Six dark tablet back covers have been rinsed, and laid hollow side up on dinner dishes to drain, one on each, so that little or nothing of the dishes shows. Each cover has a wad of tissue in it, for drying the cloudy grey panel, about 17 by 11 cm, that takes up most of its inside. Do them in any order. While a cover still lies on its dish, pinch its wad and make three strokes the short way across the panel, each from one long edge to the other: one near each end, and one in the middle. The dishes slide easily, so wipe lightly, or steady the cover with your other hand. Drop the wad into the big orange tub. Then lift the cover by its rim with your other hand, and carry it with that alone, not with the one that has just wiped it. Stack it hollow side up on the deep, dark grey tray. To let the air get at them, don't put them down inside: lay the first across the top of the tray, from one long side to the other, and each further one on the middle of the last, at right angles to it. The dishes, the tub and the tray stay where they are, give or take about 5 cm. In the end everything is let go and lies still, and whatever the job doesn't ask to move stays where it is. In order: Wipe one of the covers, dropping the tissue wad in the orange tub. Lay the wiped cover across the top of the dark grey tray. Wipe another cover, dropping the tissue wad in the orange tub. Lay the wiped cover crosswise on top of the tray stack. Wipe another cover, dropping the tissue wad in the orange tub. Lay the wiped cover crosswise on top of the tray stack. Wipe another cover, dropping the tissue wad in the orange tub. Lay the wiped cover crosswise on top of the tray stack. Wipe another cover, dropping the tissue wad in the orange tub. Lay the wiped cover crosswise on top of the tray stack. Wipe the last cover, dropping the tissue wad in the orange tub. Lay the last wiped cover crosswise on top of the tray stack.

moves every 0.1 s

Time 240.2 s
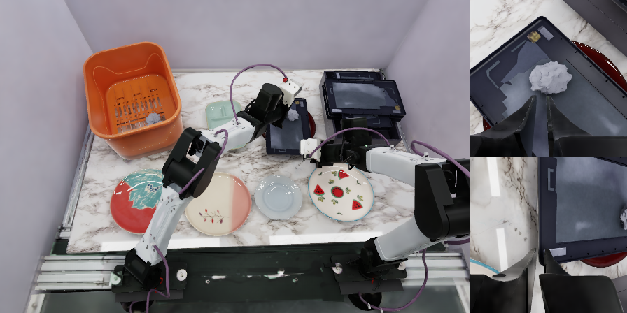C560 R561700370437569536505457590011 L552694404571541558565495424011

L552488473504511499500
L538503482503508499500
L520520493502505501500
L510531500501503501500
L503532504
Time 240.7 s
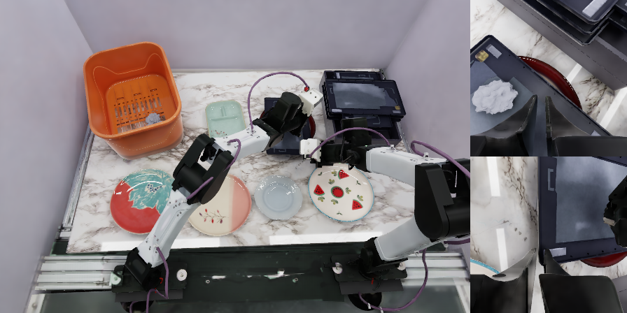C560 R561700370437569536505457590010 L565695396577538552558496418010

L501529503501501502500
L499523502
L497522501501502502500
L488519500500502502500
L479517500500503502500
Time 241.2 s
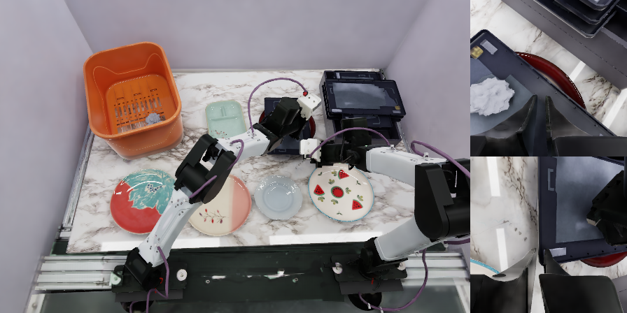C560 R561700370437569536505457590011 L564699396577536552557496418010

L465513501500503502500
L453503503501503502500
L442503503499501504514
L439502505498499505500
L447501505498498505496
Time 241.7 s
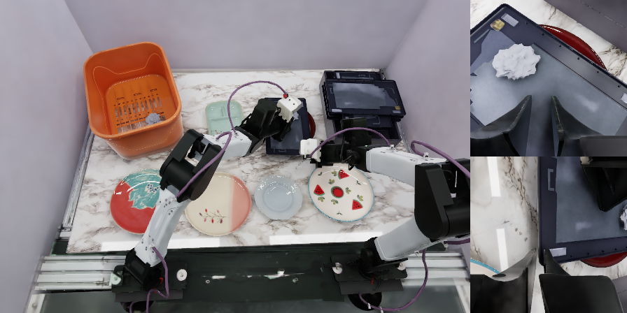C560 R561700370437569536505457590011 L549700396579535550555496416021

L455501503497498506490
L470494500497499506491
L481487496496500505500
L492477492497504505500
L500466490499507503500
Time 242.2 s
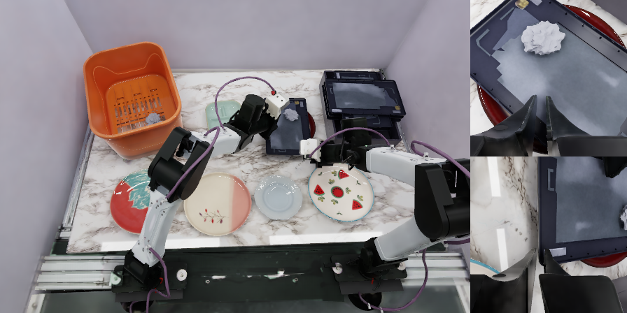C560 R561700370437569536505457590010 L541699396576541550557495418011

L516466482500516502500
L532466475501525500500
L547472467502533499500
L556480458502538500500
L559495457502537500500
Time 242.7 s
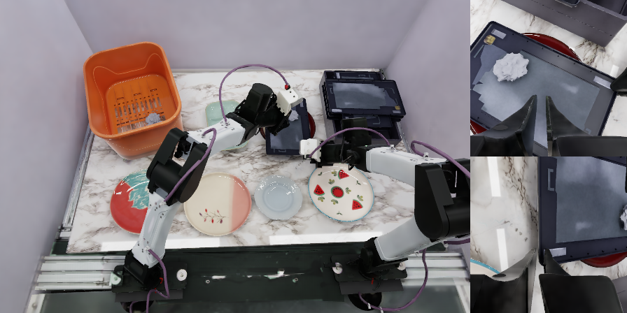C560 R561700370437569536505457590010 L552687389588538530534497406011

L556513461501534501500
L537534473499524502500
L521543484498515503500
L508540491498509503500
L505530496499505501500
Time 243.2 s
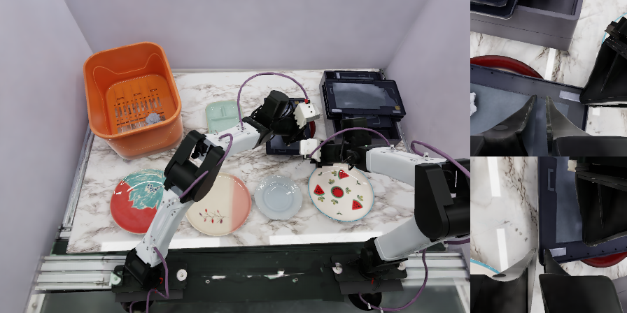C560 R561700370437569536505457590010 L563696381592539510512497401011

L503522498500504500500
L503520498500504500500
L497519496500505500500
L491520494499505501500
L478517493499506501500
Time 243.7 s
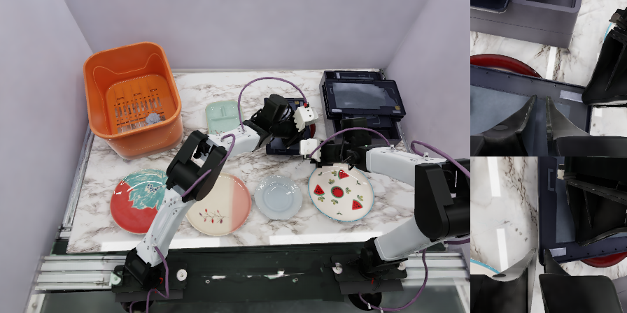C560 R561700370437569536505457590010 L563699380592538509510498401011

L468512494499506501500
L455503497500505501500
L442502498498502503500
L441501500497501504500
L446501499496501504500
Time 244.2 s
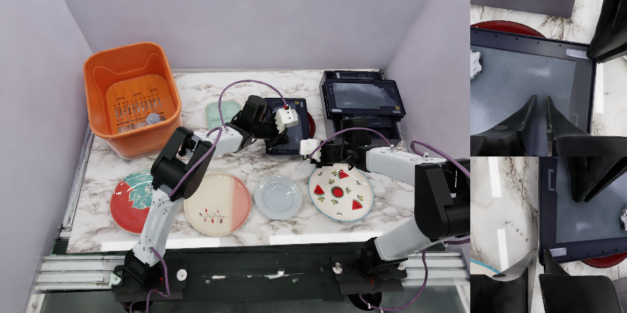C560 R561700369437569536504457590010 L548700381593537508509499400011

L462499496496502503500
L474497491496502503500
L486489490496503502500
L492480490496503502500
L495477493498503501500
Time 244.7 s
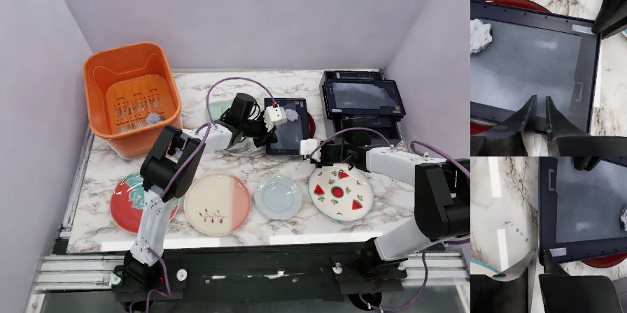C560 R561700369437569536504457590010 L540699380591540508511496401011

L497473496500503500500
L498475499501503499500
L499479500501503499500
L499482500501503498500
L499482500502503498500
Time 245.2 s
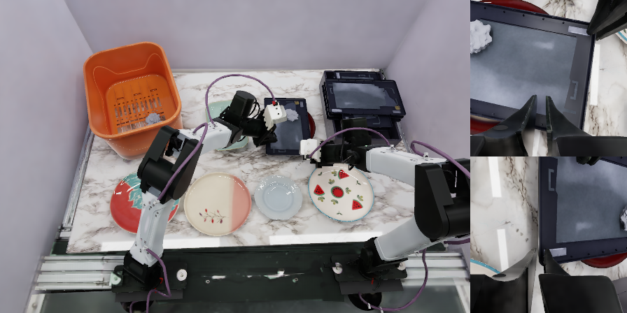C560 R561700369437569536504457590010 L540697380591541508511495401011

L499482501502503498500
L500482500502503498500
L500483501502503498500
L500486501
L500493500
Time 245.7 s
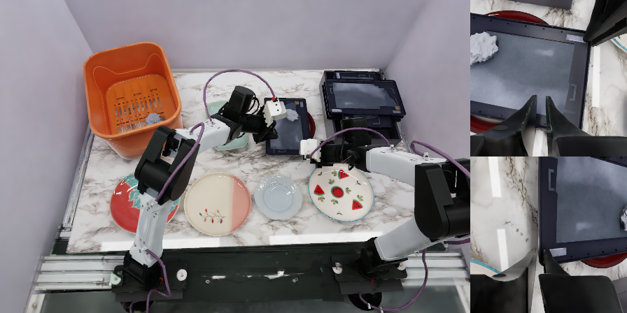C560 R561700369437569536504457590010 L540692380592539507508497400011

hold
L500505499
L500505499
L500505500
L500504500
L500504500
L500504500
L500504500
L500504500
L500504500
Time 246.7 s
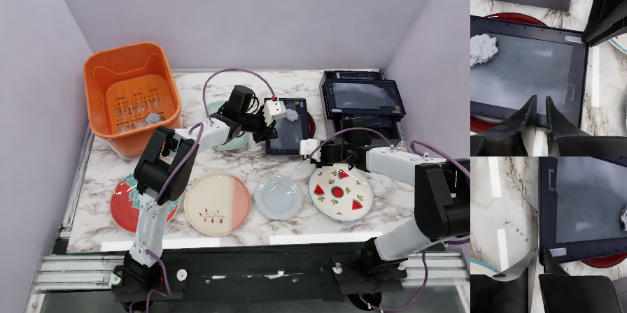C560 R561700369437569536504457590010 L539692380592539506508497400011

L500499500499499501540
L500495500499499501540
L504489507499495502540
L508483514499491502525
L517484531499481504520
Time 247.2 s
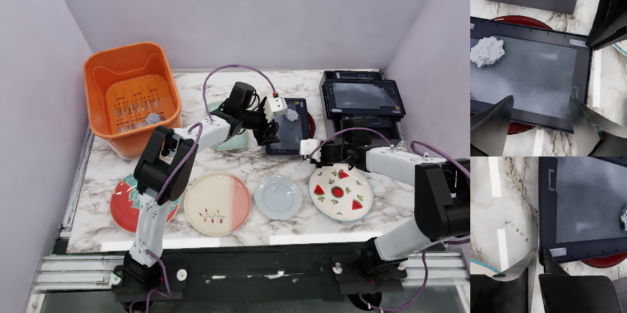C560 R561700369437569536504457590010 L540688383591539510512498401069

L523491543497472506509
L529503549494467507500
L530518550490463509500
L519527540488467509500
L509528533488470508500
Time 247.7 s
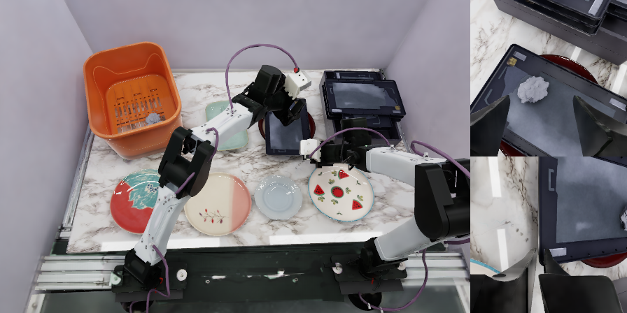C560 R561700369437569536504457590010 L554682401582543538542500409073

L498525518490479507500
L495519509493486505500
L495516502495491504500
L498514500496494502500
L501512500497496502500
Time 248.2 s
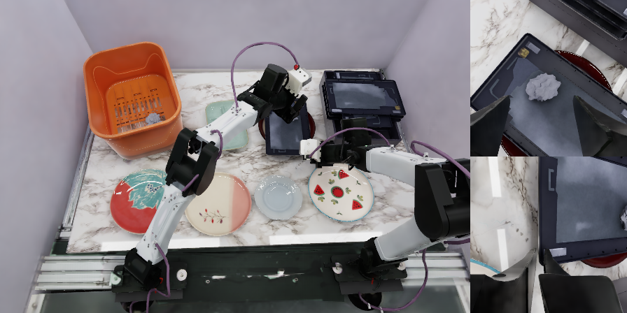C560 R561700369437569536504457590010 L552685405575549545553497415073

L502510499498497501500
L503509499498498501500
L503508499
L502506499
L501502500
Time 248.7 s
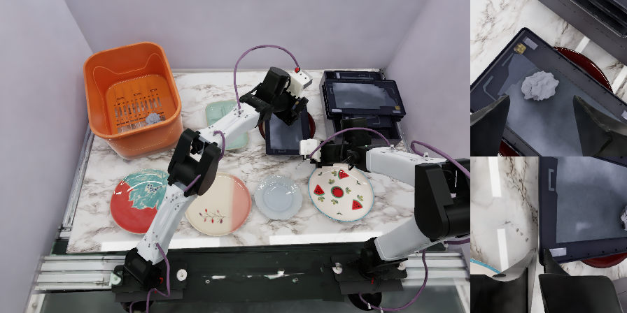C560 R561700369437569536504457590010 L553688404573551545555495417073

L500498501
L500496501
L500496501
L500497501
L500496501
L499497501
L499497501
L499498501
L499498501
L501501503
L503504505
L507511509
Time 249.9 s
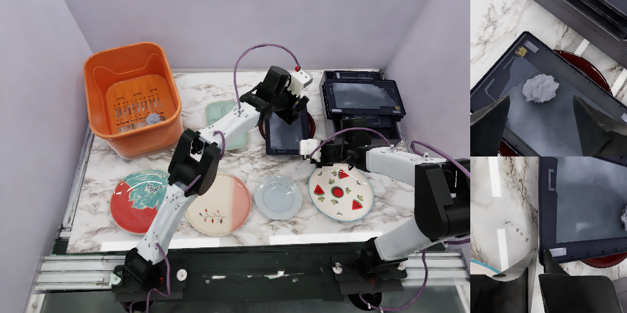C560 R561700369437569536504457590010 L554687405574549546555496417073

L510522512500501500500
L511534511
L510540510497501502500
L506536505497501502500
L504527502498501502500
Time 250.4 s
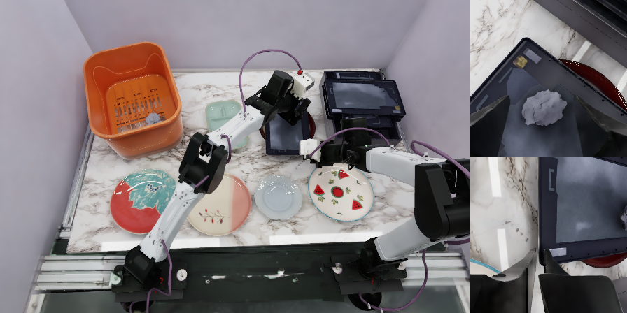C560 R561700369437569536504457590010 L558696410574549546555496417073

L501518499
L501512499
L501511499
L501511499
L501511499
L501511499
L501512499
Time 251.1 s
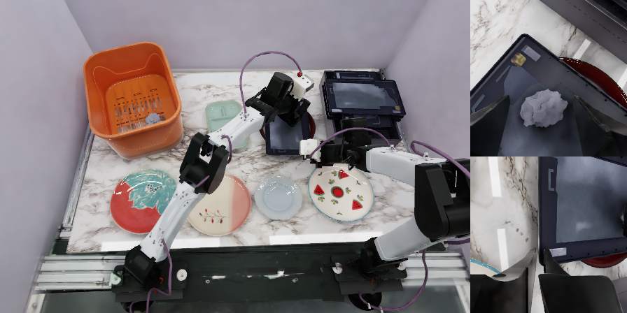C560 R561700369437569536504457590010 L558698410574549546555496417073

L501512499
L500511498
L500509498
L500505498
hold
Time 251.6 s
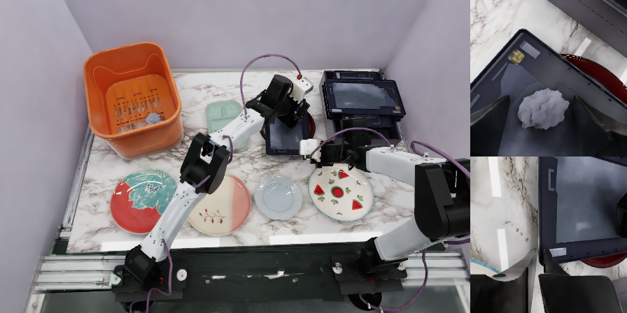C560 R561700369437569536504457590010 L558701410574550546555496416073

hold
hold
L500500499500501500460
L501500499500501500460
L501500499500500500469
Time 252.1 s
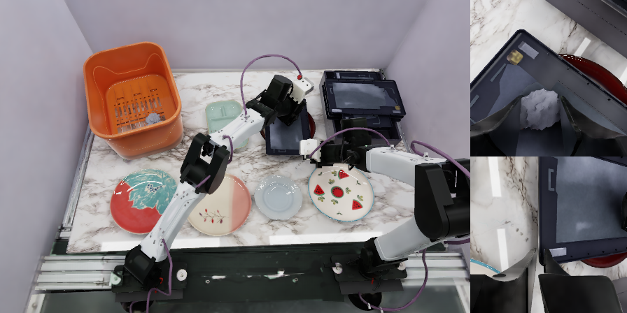C560 R561700369437569536504457590010 L558701410574550545554496416041

L499500500500500500490
L499500500500500500490
L500500500500500500491
L499494500
L499489499
L502474500502499497490
L505459500504499494490
L510458501509498488490
L516457503514497482490
L519467504516496480490
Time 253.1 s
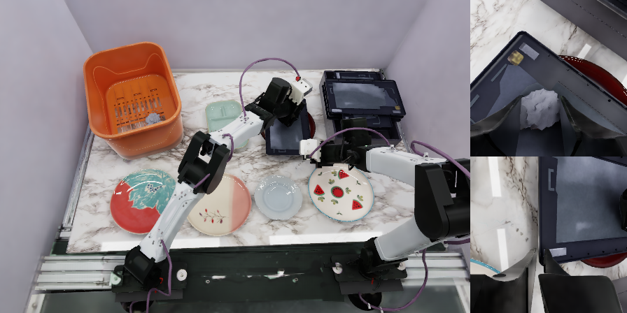C560 R561700369437569536504457590010 L558700410576544548555497417041

L522478505516497479490
L520482504513498483490
L515485502508499488490
L512486500504499492490
L508489500502499495490
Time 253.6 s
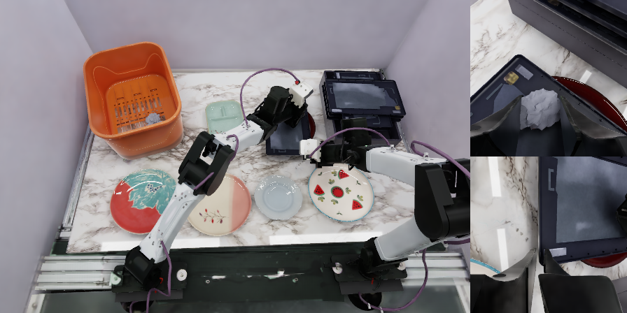C560 R561700369437569536504457590010 L563697410580527553555499417041

L504493502501498496490
L501495503500498497490
L500496503500498497490
L500497502
L500498502
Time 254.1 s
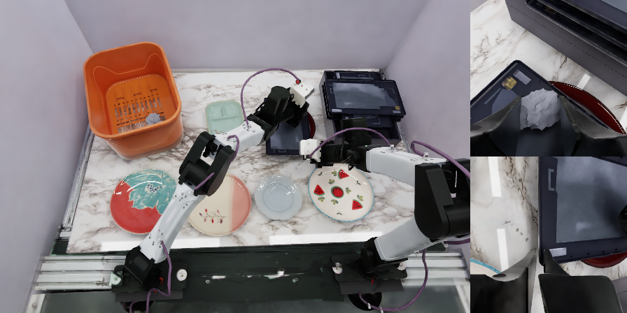C560 R561700369437569536504457590010 L564696410581525553555499417041

L499499502
hold
hold
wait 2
L500503501
L500504501
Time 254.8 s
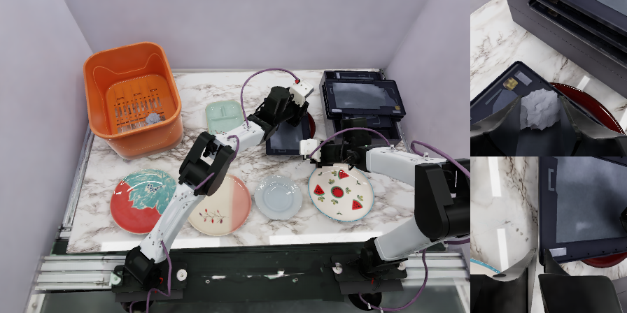C560 R561700369437569536504457590010 L564696411580524554556498417041

L500509501
L500513501501500500490
L500513501
L500515501
L495512500501501500490
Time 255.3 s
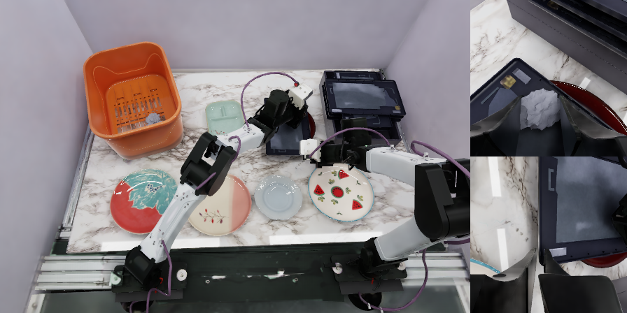C560 R561700369437569536504457590010 L564699411581522555556498417041

L490512499501502501490
L477511498
L467510496498503503490
L452510497496502505490
L441510499494502507490
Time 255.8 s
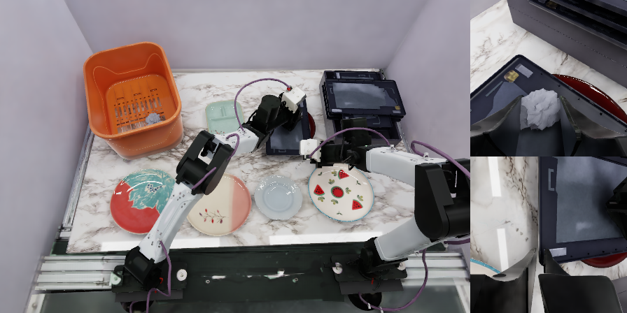C560 R561700369437569536504457590010 L560698409584515553553500415041

L438510503493500507490
L438509505494498508490
L449506505494497508490
L459504504493497508490
L469494504494497508490
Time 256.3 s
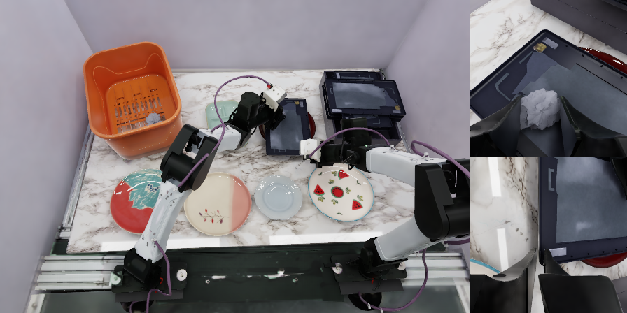C560 R561700369437569536504457590010 L545698409583519552554497416041

L476483503494497508490
L487476499496496507490
L497469495498495505490
L518467487501496503490
L534466480503497501490
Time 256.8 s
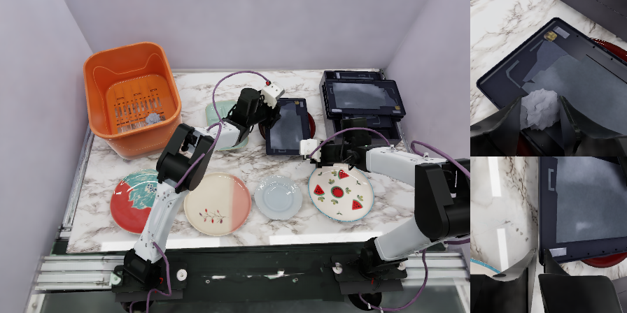C560 R561700369437569536504457590010 L543699409578527556559496420041

L551467470504500499490
L559468466505501498490
L549474474505501497490
L535481485505500496490
L519490498505499496490
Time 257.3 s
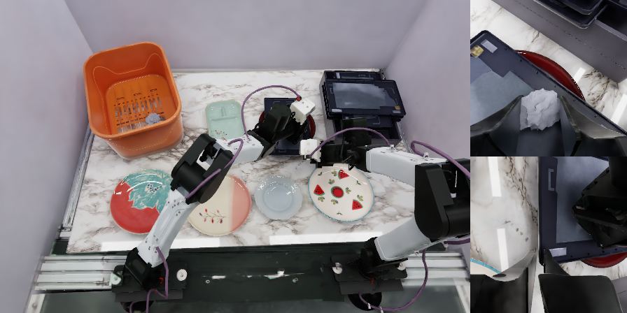C560 R561700369437569536504457590010 L563698394581528552554497416041

L507499507504498496490
L502507509503498497490
L501508508502499498490
L499511506
L497513504500500501490
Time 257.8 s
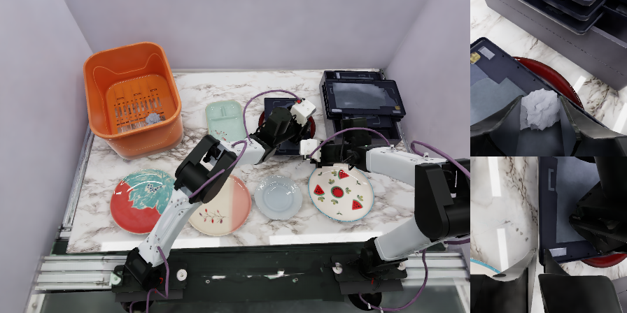C560 R561700369437569536504457590010 L565699395582521553555498416041

L486512503500501502490
L477511502
L462510502
L448510503497501504490
L438510504495499507490
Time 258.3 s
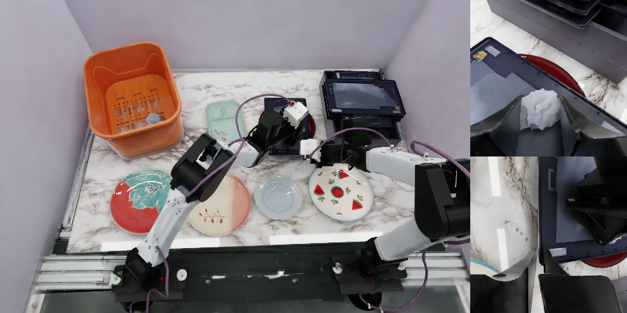C560 R561700369437569536504457590010 L559698393584515551552499415041

L434509506495498508490
L441509506494497508490
L450509505494497508490
L464501503494498508490
L474493501494498509490
